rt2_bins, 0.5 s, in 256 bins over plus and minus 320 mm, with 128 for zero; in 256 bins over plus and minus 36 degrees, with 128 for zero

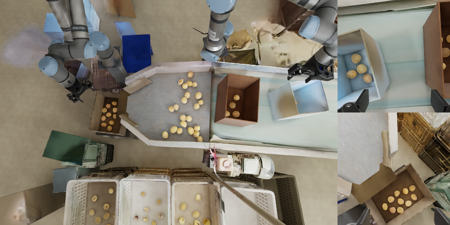R 326 -474 666, 21 17 -96, 69 -72 3, 88. L 418 654 832, 21 -7 -98, -28 -96 1, 88. Camera 687 -26 1725, -19 2 -98, 11 99 -1

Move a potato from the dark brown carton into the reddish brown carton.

0 117 121 72 124 151 216 0 138 169 111 129 154 98 0
